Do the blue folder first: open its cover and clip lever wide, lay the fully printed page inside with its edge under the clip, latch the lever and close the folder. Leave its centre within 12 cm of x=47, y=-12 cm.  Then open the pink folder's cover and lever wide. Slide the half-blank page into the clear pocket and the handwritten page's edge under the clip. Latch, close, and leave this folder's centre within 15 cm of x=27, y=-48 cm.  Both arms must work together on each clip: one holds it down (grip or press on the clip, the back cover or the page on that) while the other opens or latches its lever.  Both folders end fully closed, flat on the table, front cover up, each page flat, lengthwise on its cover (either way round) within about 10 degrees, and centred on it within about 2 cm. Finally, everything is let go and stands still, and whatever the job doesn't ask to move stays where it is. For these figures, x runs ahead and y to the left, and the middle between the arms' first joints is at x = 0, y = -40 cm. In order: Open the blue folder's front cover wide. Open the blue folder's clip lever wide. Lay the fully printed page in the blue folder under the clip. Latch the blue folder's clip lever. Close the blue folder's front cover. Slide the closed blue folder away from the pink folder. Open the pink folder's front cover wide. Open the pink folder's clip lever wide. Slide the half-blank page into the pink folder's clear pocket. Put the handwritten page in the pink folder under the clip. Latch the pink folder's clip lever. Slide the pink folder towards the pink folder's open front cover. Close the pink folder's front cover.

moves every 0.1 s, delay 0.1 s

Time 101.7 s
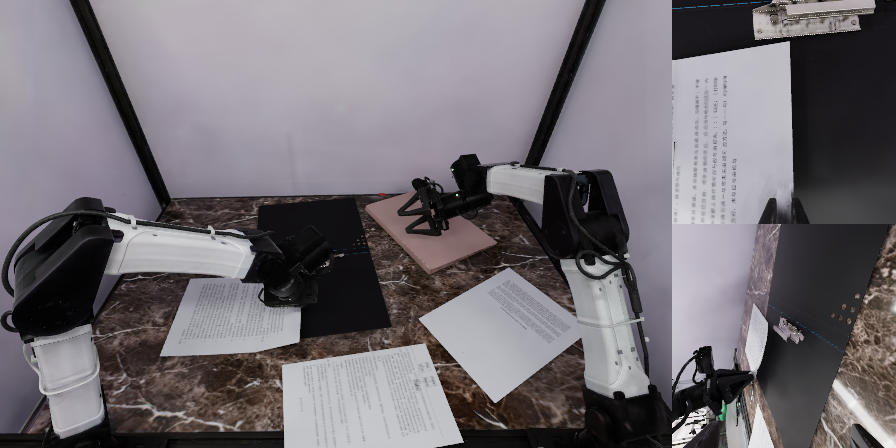C539 R534631416409540498539589524078 L472647374504588548600494503008

L541490511502492492493
L547494509502495492493
L546496506501497493493
L544494506502498493493
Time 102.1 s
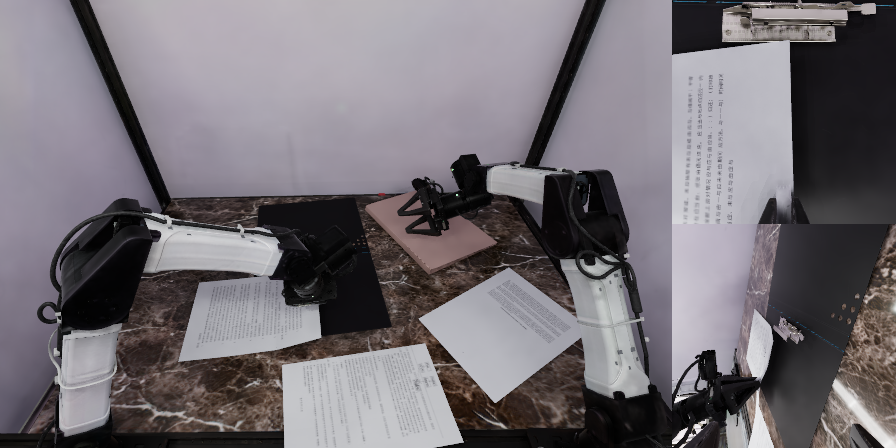C539 R534631416409540499539589524078 L482648377502587548599492510008

L548494506502499492493
L548495504501499493493
L545493505501499493493
L546495505501499493493
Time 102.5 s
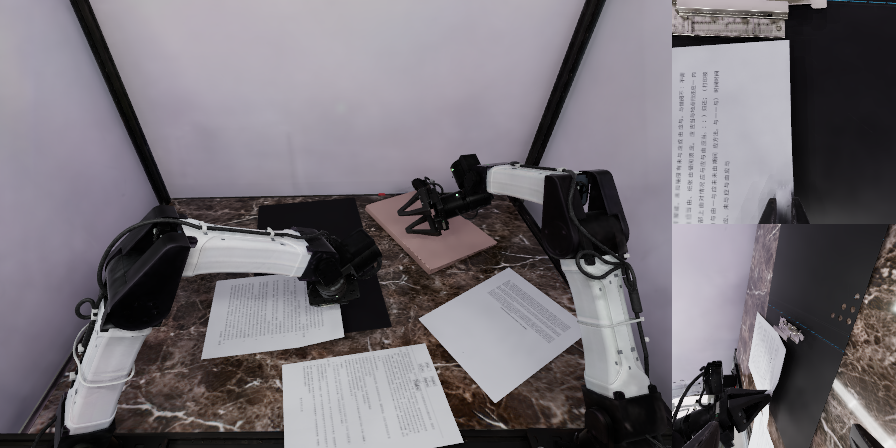C539 R534631416409540499539589524078 L494651379504587549599489511008

L542497503501499493493
L535495503501500494493
L532496502501500493493
L528496501501500493493
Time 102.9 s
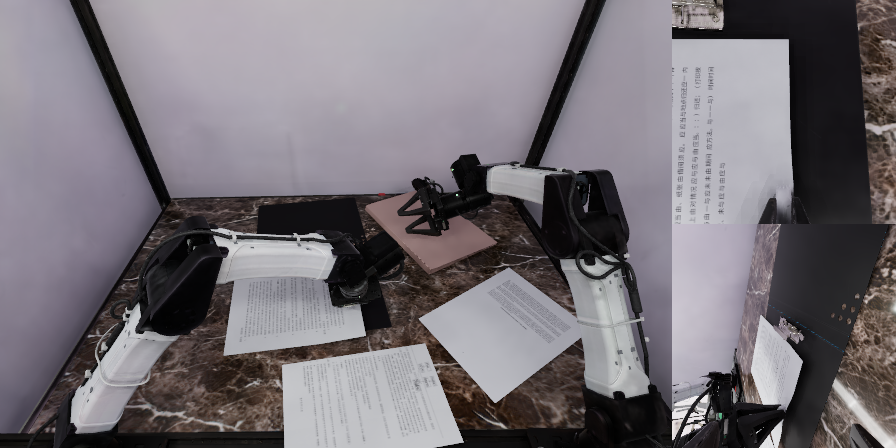C539 R534631416409540499539589524078 L504654380506587550598487511008

L529495502501500493493
L527494501501500493493
L525493500501500493493
L523492500501500493493
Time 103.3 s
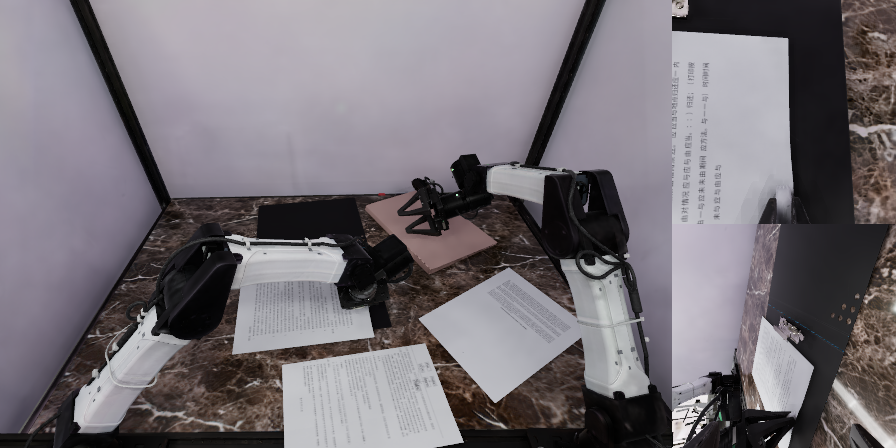C539 R534631416409540499539589524078 L508656380507586550598485512008

L522491500501500493493
L523492500501501493493
L522494499500501493493
L522495499500501493493
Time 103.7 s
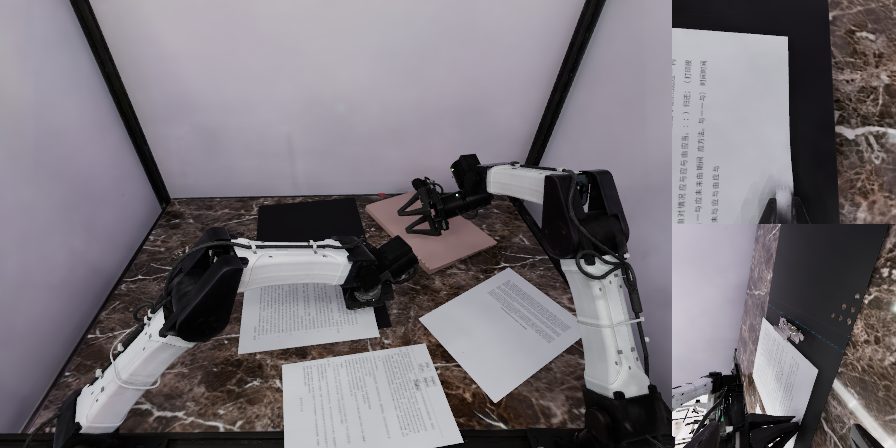C539 R534631416409540499539589524078 L511657381508586551598484512008

L520495498500501494493
L518495497499501494493
L516495496499501495493
L514494496499501495493
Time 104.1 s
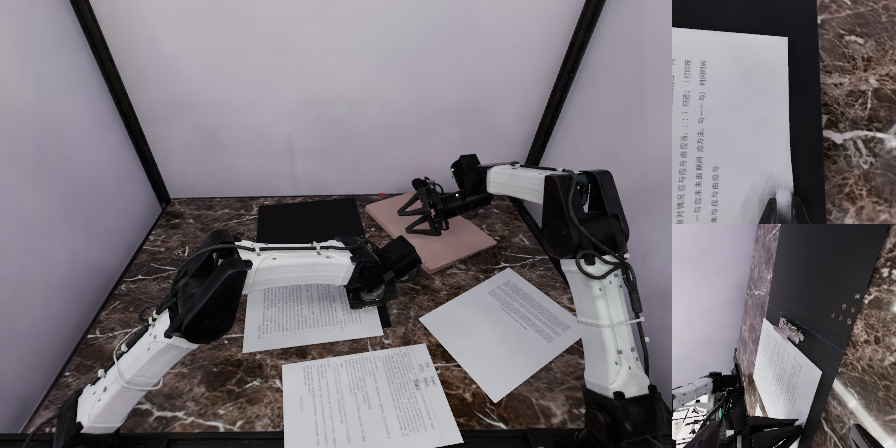C539 R534631416409540499539589524078 L513657382509585552598482512008

L514494495499502495493
L514494495499502495493
L513494496499502495493
L511495496499501495493
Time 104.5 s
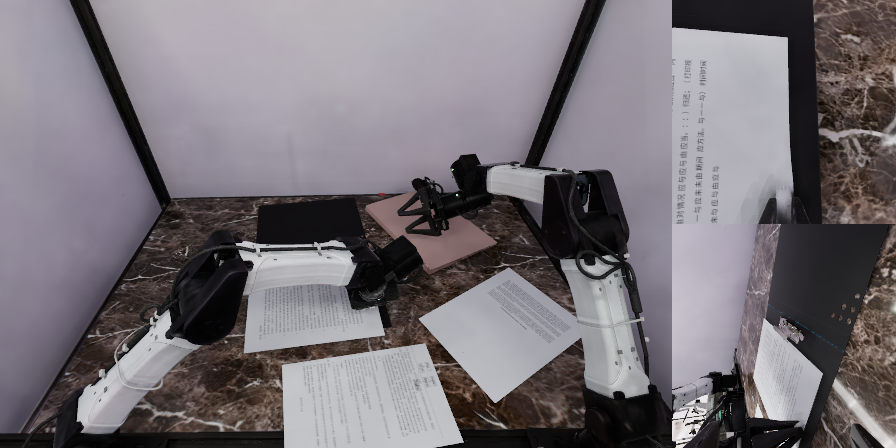C539 R534631416409540499539589524078 L514657381510585552598482512008

L507496499499501496493
L504496502
L503496502
L502496503
